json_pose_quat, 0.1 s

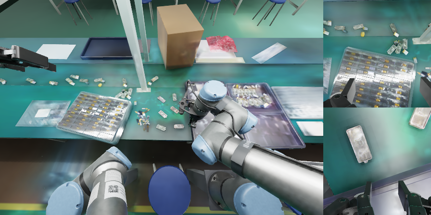R 336 -173 46, 0 0 -100, 95 -31 0, 39. L 374 374 408, 48 2 -88, 1 -100 -2, 88. Camera 125 0 640, 45 1 -89, 1 -100 0
{"right": {"position": [0.336, -0.173, 0.046], "rotation": [0.001, 0.808, 0.589, 0.002], "gripper": 0.039}, "left": {"position": [0.374, 0.374, 0.408], "rotation": [0.010, -0.969, -0.004, -0.246], "gripper": 0.088}}

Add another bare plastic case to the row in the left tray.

{"right": {"position": [0.318, -0.134, 0.046], "rotation": [0.001, 0.719, 0.695, 0.002]}}
